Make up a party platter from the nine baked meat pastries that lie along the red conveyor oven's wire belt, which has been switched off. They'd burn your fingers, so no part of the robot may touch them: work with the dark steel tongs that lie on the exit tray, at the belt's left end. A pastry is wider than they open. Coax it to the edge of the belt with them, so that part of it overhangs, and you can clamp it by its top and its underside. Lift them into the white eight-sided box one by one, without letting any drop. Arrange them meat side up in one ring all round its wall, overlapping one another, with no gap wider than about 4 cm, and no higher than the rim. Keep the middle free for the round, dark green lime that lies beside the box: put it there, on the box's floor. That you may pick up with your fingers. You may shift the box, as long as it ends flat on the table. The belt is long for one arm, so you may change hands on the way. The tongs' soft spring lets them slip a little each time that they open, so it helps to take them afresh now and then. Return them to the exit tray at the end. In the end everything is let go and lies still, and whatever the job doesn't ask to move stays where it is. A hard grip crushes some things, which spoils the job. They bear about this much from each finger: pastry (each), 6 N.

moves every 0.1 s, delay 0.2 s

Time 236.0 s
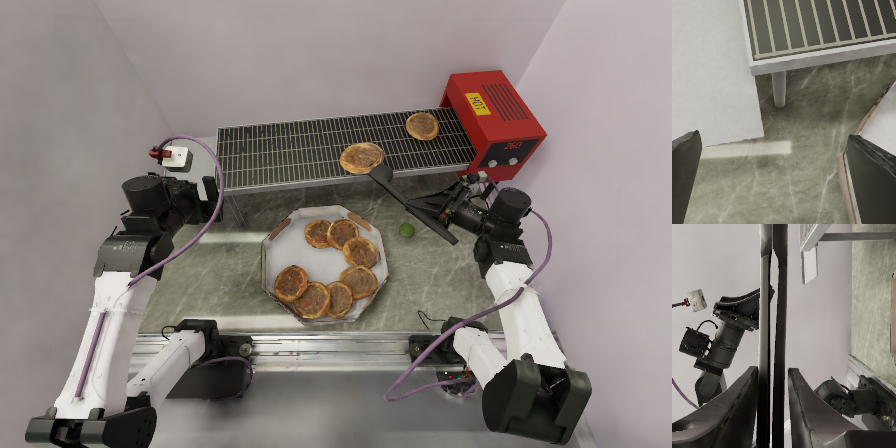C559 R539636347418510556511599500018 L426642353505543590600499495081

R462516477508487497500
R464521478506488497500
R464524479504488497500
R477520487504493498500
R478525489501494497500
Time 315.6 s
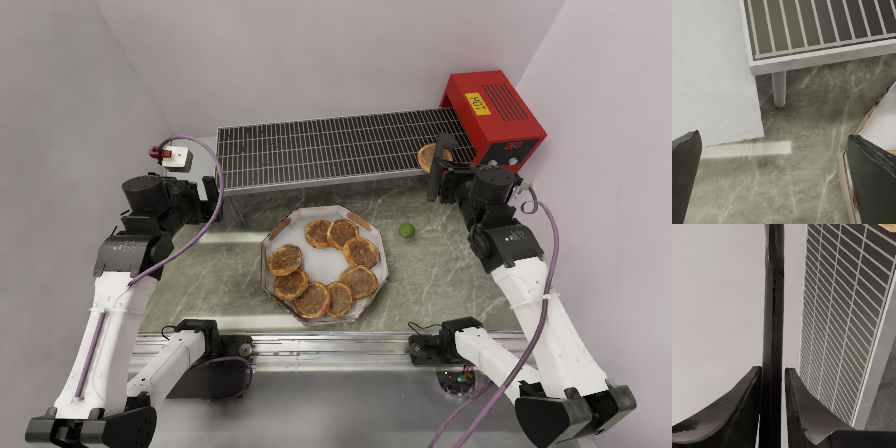C559 R561626367503527596502596473014 L426642353505543590600499495081

R505517495498503507490
R506518495498503507490
R505515496499503506490
R504514497499502504490
R502512499499501503490
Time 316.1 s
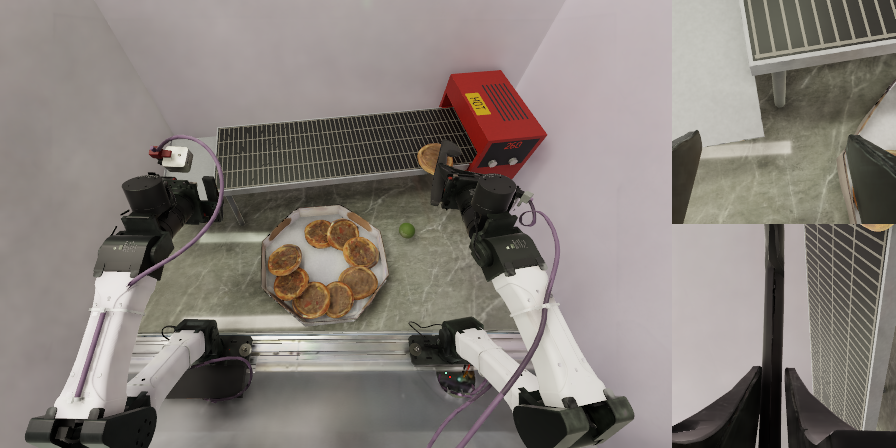C559 R563628365505528596493596472014 L426642353505543590600499495081

R501510500
R501510500
R500510500
R500510500
R500507500
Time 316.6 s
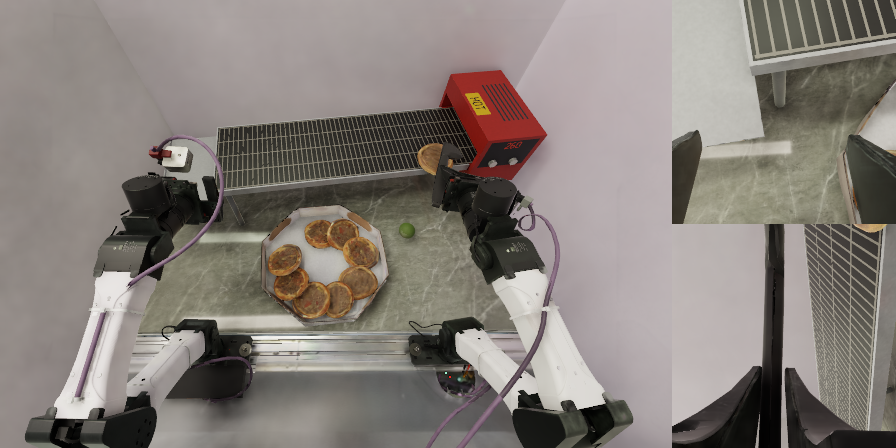C559 R564629365505529596490595472014 L426642353505543590600499495081

hold
R500497501
R500496501
R500497501
hold
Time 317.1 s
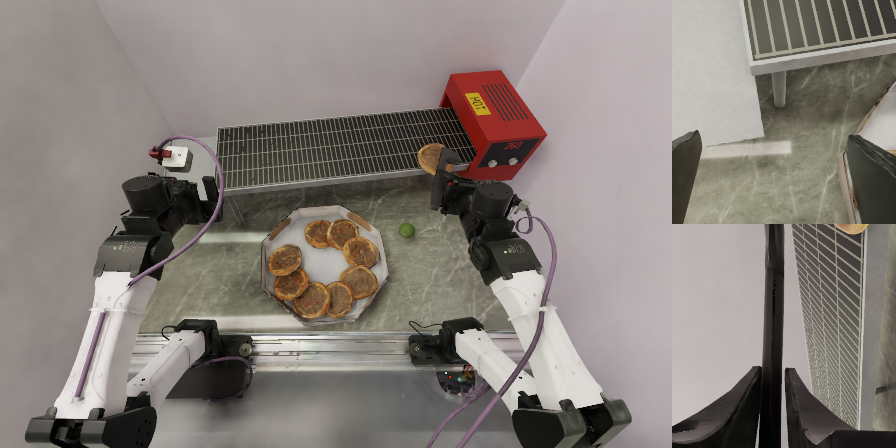C559 R564632365505530595490595471014 L426642353505543590600499495081

hold
hold
hold
R502490510494500501490
R503480521489500502490
R506466536482500504490
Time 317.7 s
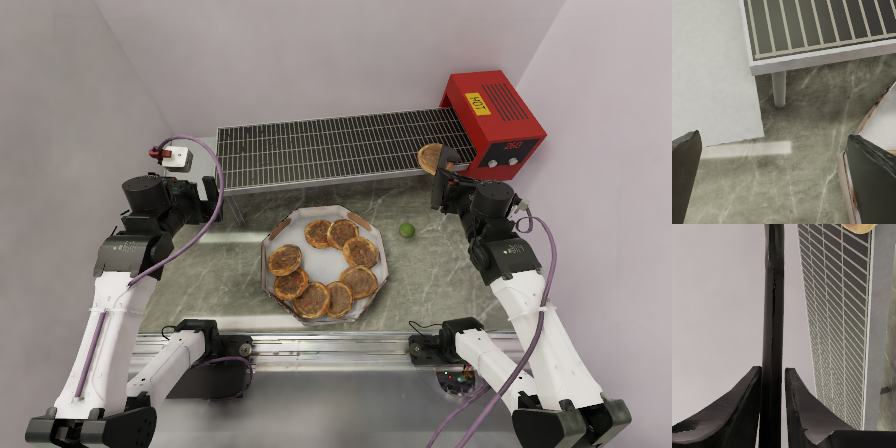C559 R564631365505529595490595471014 L426642353505543590600499495081

R506461544478499506490
R507474541475498507490
R507488532473497508490
R504499520474497508490
R504509516475497508490
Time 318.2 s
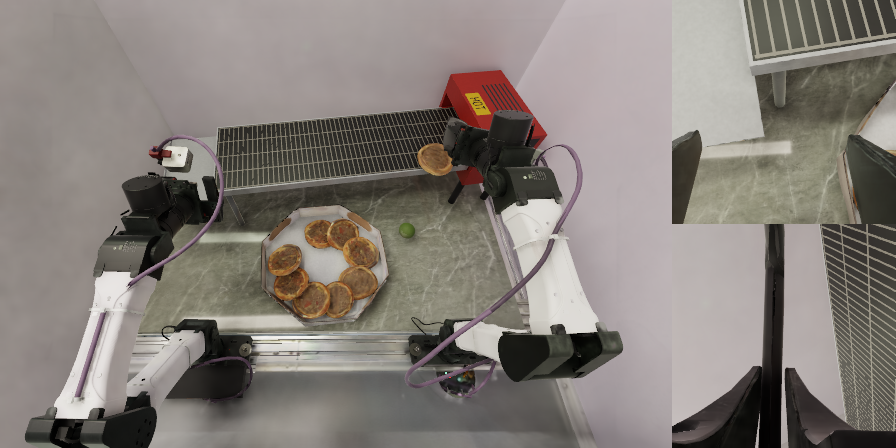C559 R568614385505546589483588455014 L426642353505543590600499495081

R503515512477497508490
R503517509479498507490
R503516507482498506490
R500514501486498505490
R500513498488499504490
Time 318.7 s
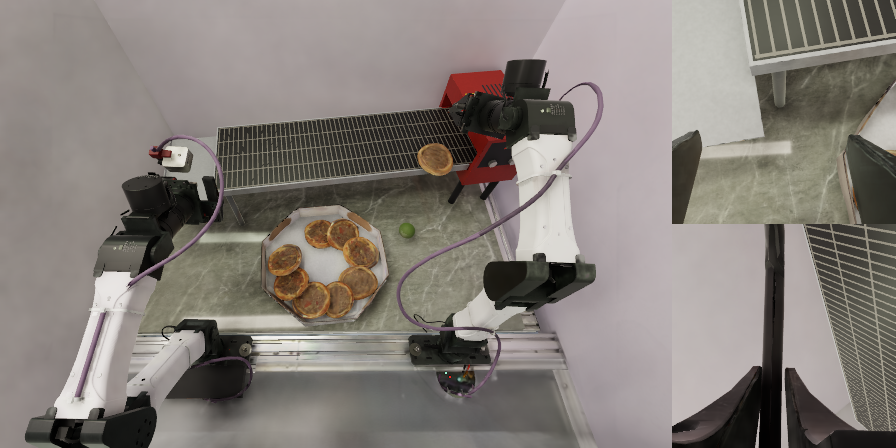C559 R571613397499563578477576439014 L426642353505543590600499495081

R499513496490500503490
R500510498492500503490
R500511499493501503490
R501511500494501502490
R501510501494501502490
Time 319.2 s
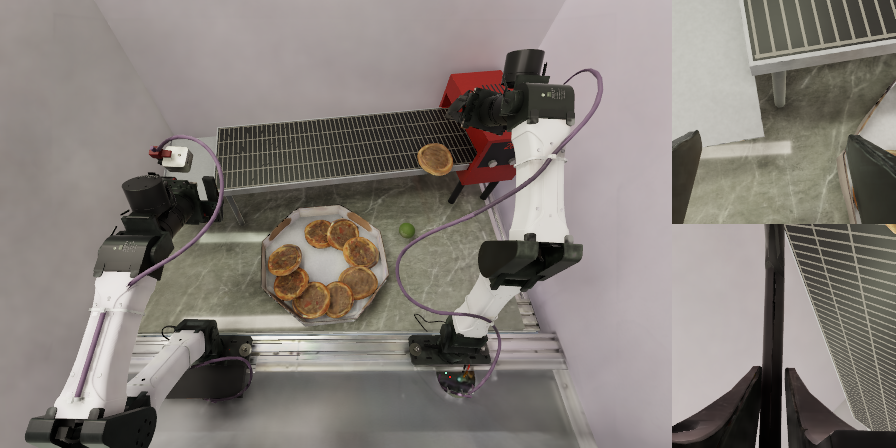C559 R572616399497568573475570433014 L426642353505543590600499495081

R501508501495501502490
R500506499495500502490
R500505496496500501490
R499503495496500501490
R499503494497500501490
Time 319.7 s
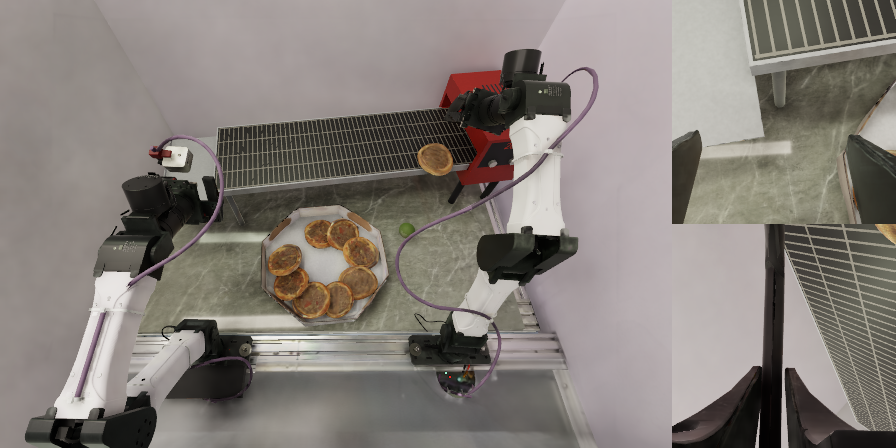C559 R573618401497570571473568432014 L426642353505543590600499495081

R499503494497500501490
R499503495497500501490
R499503496
R500501497
hold
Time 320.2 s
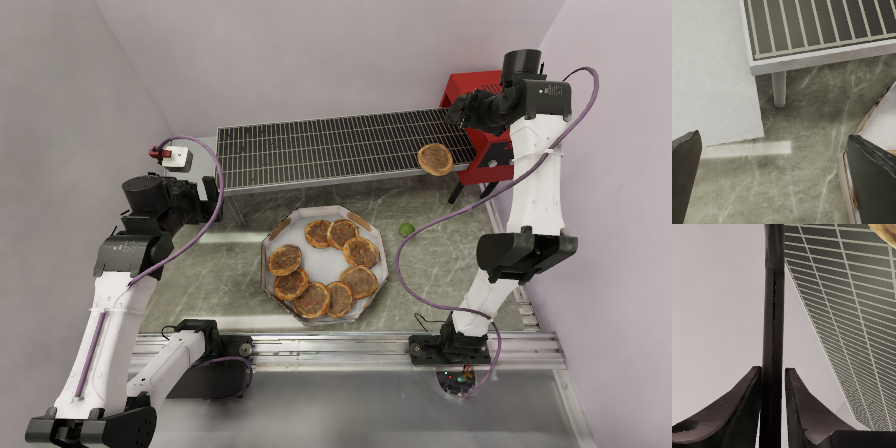C559 R573619399496571570473567431014 L426642353505543590600499495081

hold
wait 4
R500503502499500500490
R500506503
R500507503498500500490
R501508502498500501490
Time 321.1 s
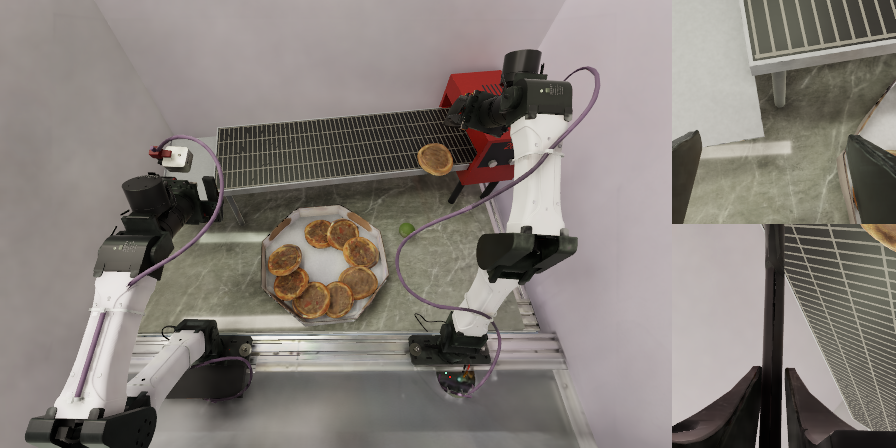C559 R573620399496572569473566430014 L426642353505543590600499495081

R501511503497500501490
R501511503497500501490
R501513503496500501490
R500514502496500501490
R500514502496500501490
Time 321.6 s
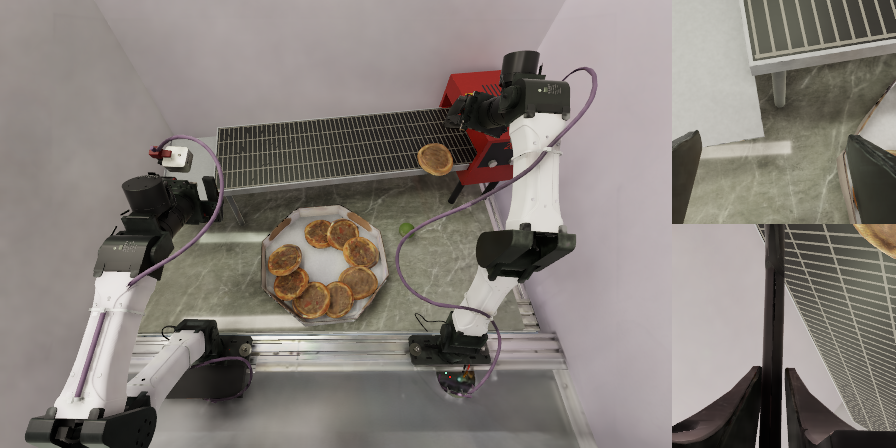C559 R573622400496573568472564429014 L426642353505543590600499495081

R500513501496500501490
R500515501495500502490
R501518501495500502490
R501519501494500502490
R500518500495499501490
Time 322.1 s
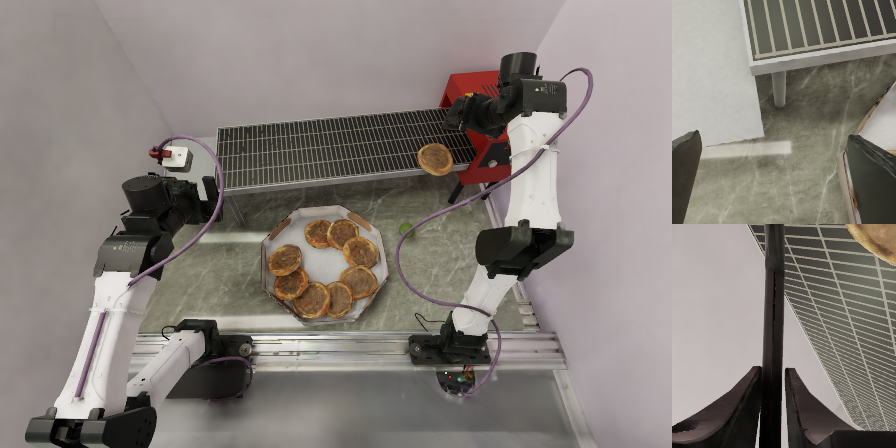C559 R573624401495575566471562427014 L426642353505543590600499495081

R500515501495499501490
R499516501495499501490
R500517501495500501490
R500516500495500501490
R500515499495500501490
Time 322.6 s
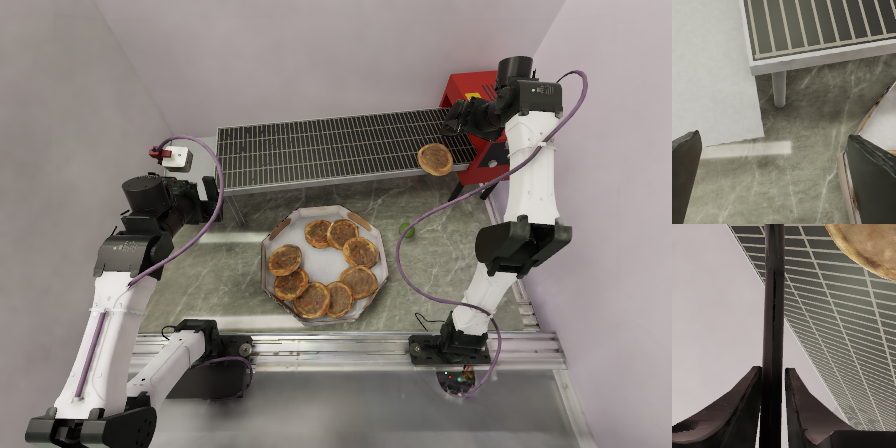C559 R574628402494577563470559425014 L426642353505543590600499495081

R500517500495500502490
R500519500494500502490
R500520500494499502490
R500519501494499502490
R500519500495499502490
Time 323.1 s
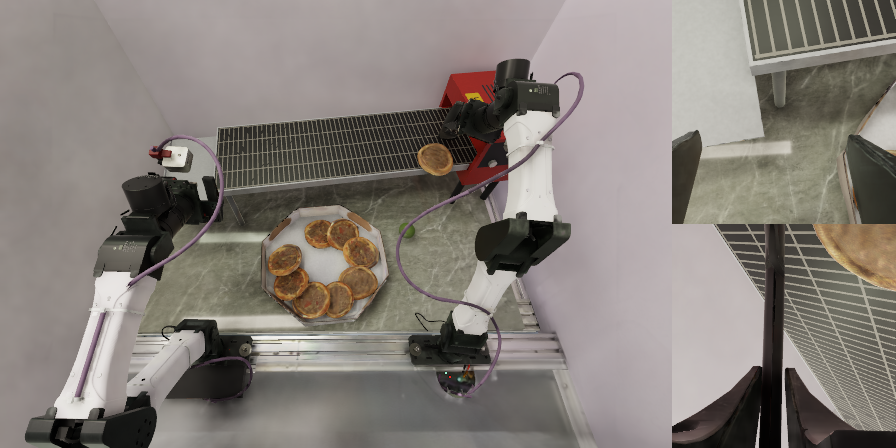C559 R574630403493579561470557423014 L426642353505543590600499495081

R500519500494499501490
R499520499494500501490
R499522498493500501490
R500525499492500501490
R500500500500500500490
